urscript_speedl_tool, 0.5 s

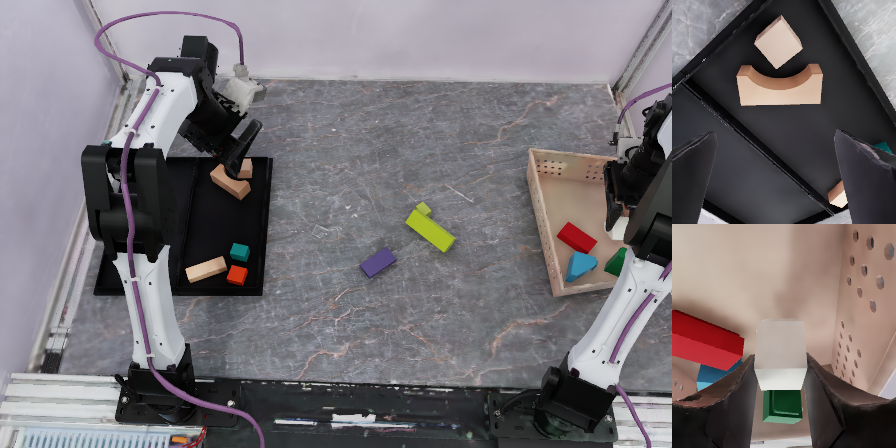R 517 904 513, 1 100 -4, 99 -1 -12, 31. L -232 850 635, 19 95 23, 79 0 -62, 83. Camera 955, -1 87 50, 100 1 0

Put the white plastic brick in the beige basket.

speedl(in_tool([0.001, 0.000, 0.004, 0.00, -0.01, 0.00]), a=5) # right
rq_move(255) # right
speedl(in_tool([0.000, 0.000, 0.000, 0.00, 0.00, 0.00]), a=5) # left
rq_move(0) # left
